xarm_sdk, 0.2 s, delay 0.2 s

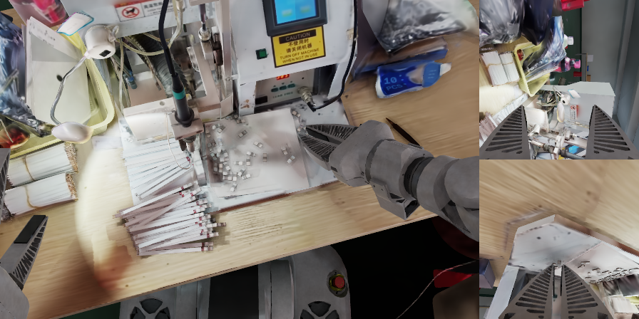R 607 -128 18, 53 49 -69, -69 73 0, 12. L 439 246 241, 94 -1 -34, 34 1 94, 119. Camera 285 -12 798, 33 0 -94, 1 -100 0
right.set_servo_cartesian([606.5, -127.7, 17.5, -179.8, 46.1, -136.6])
right.set_gripper_position(88)
left.set_servo_cartesian([439.4, 245.9, 241.3, 110.2, 0.7, 89.7])
left.set_gripper_position(842)

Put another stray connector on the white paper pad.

right.set_servo_cartesian([604.4, -128.2, 12.7, -179.9, 45.8, -136.5])
right.set_gripper_position(86)
